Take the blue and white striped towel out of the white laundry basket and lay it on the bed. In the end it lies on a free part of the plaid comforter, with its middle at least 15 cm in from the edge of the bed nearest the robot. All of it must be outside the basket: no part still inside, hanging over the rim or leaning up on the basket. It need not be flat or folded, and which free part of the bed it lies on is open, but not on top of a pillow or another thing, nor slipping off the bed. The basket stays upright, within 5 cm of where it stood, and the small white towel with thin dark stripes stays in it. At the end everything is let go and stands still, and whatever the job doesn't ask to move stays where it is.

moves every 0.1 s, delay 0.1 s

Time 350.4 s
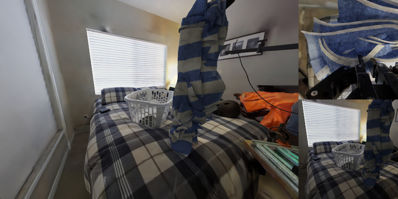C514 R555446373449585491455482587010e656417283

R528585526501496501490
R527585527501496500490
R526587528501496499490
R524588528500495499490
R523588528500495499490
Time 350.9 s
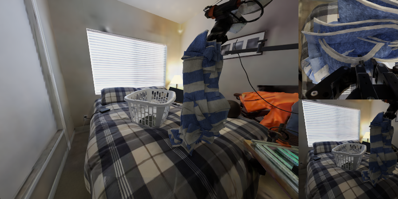C514 R566475386448585490453482586010e655417287

R522586529500495499490
R519585529499495500490
R518585528499495500490
R517586529499495499490
R517587529499495499490
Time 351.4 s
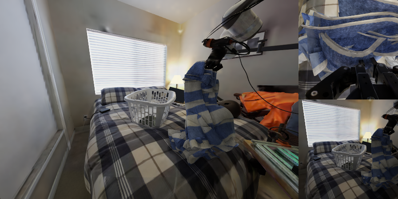C514 R577507401449585487450483585010e642415300

R518587530499495498490
R519587533499495497490
R521587536499495497490
R522588536499495496490
R523586533498494496490
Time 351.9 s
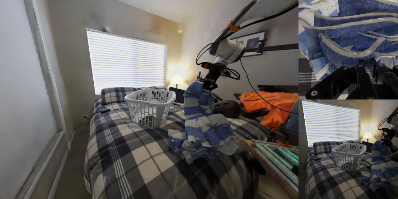C514 R584533413448585487449482584010e621418317

R523583530497494497490
R520573525496494498490
R517564521496495499490
R513550516497496500490
R510540513497496501490
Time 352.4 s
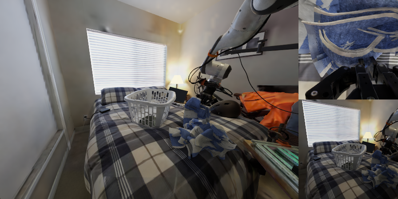C514 R593563426453587484445485582010e602435340

R506527507497497502490
R504518502497497502490
R502510497498498502490
R501505493498498502490
R500502490498499502490
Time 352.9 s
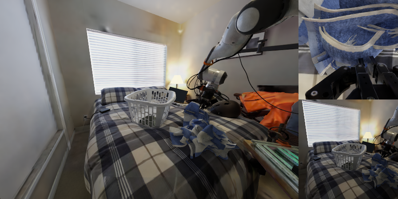C514 R595570430454587483444486581010e600442347

R499501489498499503490
R499501489498499503490
R499501489498499503490
R500501490
R501501491
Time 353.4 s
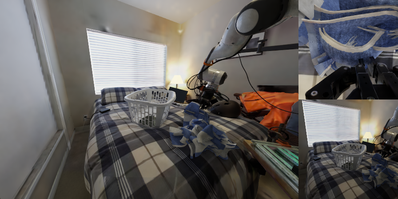C514 R594570430453586482443486581010e600443348

R501500493
R500500494
R499499496
R499498497
R500498498
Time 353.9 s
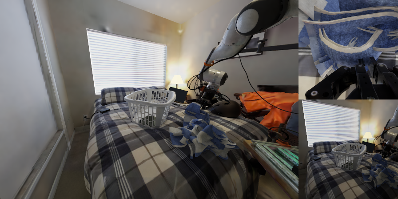C514 R594571428452586481443486581010e601443348

R500497499
R500498500
R500498501
R500498501
hold
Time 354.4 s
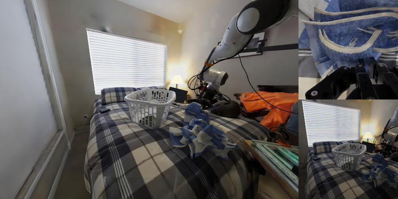C514 R594570427452585481443486581010e601442347

hold
hold
hold
hold
hold
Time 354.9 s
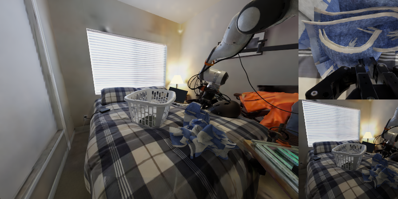C514 R594570428451585481443486581010e601443348

R501503506
R501504511500499499490
R502508525500498498490
R503513539501497498490
R506519550500497498490
R507525555499497497490
R507528557497496498490
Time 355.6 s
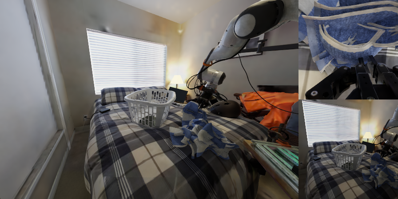C514 R594570437452586484442483579010e602446351

R506529557496496498490
R505529556496496498490
R505529555496496497490
R504527548496496497490
R503525542496497497490
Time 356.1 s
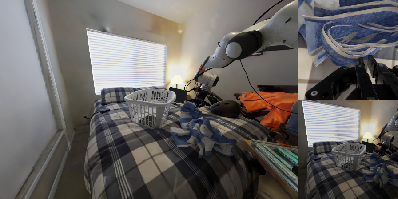C514 R596576456453587484439482577010e606462363

R502523530496497497490
R501520521495498497490
R500517511495498498490
R500514505495498498490
R500512500495499498490
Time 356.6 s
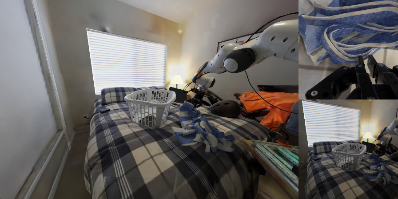C514 R597579467455588483437483576010e611474369

R500511498495499499490
R500511497496500499490
R500511496496500499490
R500510496496499499490
R499507497497499499490
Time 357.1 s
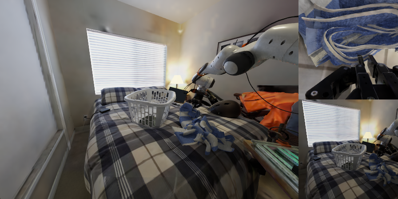C514 R598581467456587480437485576010e612477370

R499504499
hold
hold
R500498500
R500497500
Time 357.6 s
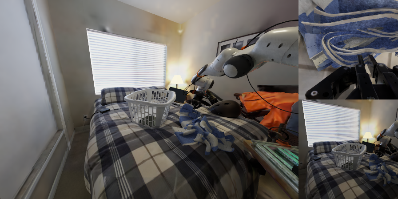C514 R597583467457587478436487576010e613480370

R500498500
R499498500
R499498500
R499498500
R499498500
R499498500
R499498500
R499498500
R499498500
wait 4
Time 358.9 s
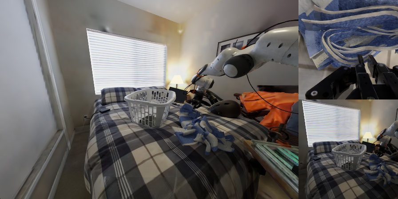C514 R597582467456587479436487576010e613480370

hold
hold
R500502499500500500540
R500503499500500500540
R500504499500500500540
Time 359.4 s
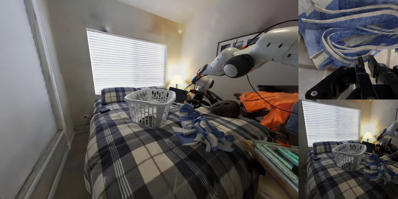C514 R597582467456587479436487576020e613480370

R500504499500500500540
R504497500500500500540
R507489502500500500540
R511472503502500499537
R515457504503501497528
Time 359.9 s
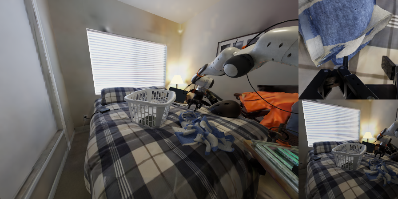C514 R598580468456587479436486576065e612476369

R507440497508502492519
R498430488513503487510
R491440483514503486500
R488454478512502488500
R495478479507502492500
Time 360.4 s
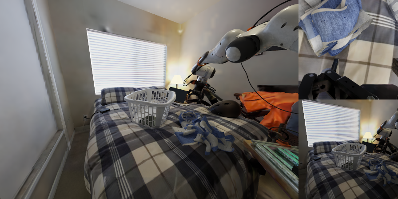C514 R597558470465593491436483575084e607462363

R505496484504502495500
R512505491502502497500
R514507497502501497500
R511505500502500497500
R508502502503499497500
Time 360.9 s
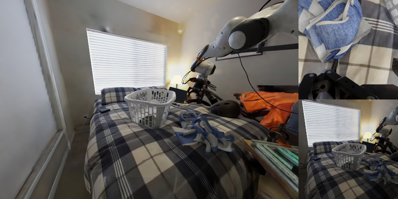C514 R596555465468595494437484576084e602452356

R505501502503499498500
R503500501
hold
hold
hold
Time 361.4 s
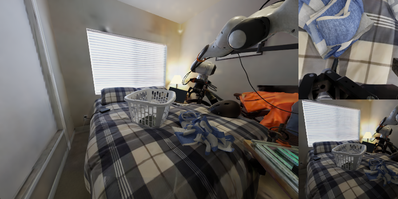C514 R597555465470595496437483576084e601452356

hold
hold
hold
hold
hold
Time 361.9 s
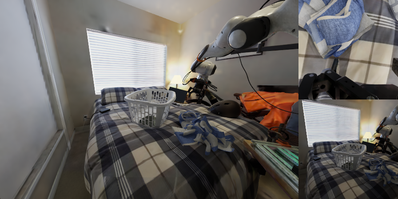C514 R597555465470595496436483575084e601452355

hold
hold
hold
hold
hold
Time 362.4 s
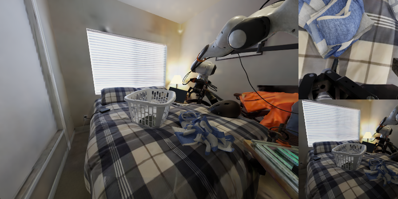C514 R597555465470595496436483575084e601452355

hold
hold
hold
hold
